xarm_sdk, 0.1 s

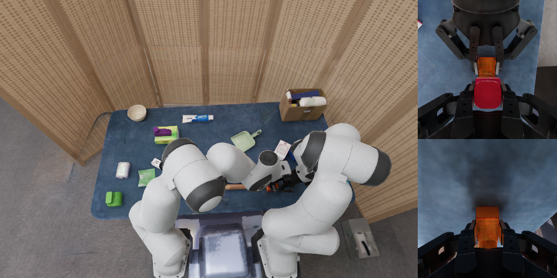R 280 -283 29, -10 64 -76, -99 -15 0, 30. L 271 -245 88, 4 -24 -97, -99 -16 0, 30. Camera -141 46 1211, 52 2 -86, 0 -100 -2
right.set_servo_cartesian([279.8, -282.7, 29.0, 179.9, 40.3, -81.2])
right.set_gripper_position(297)
left.set_servo_cartesian([271.2, -244.7, 88.4, -179.8, -14.0, -81.0])
left.set_gripper_position(297)

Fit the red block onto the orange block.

right.set_servo_cartesian([279.6, -282.8, 29.1, 179.9, 40.3, -81.2])
right.set_gripper_position(0)
left.set_servo_cartesian([273.3, -250.7, 67.3, -179.9, -14.5, -80.8])
left.set_gripper_position(0)
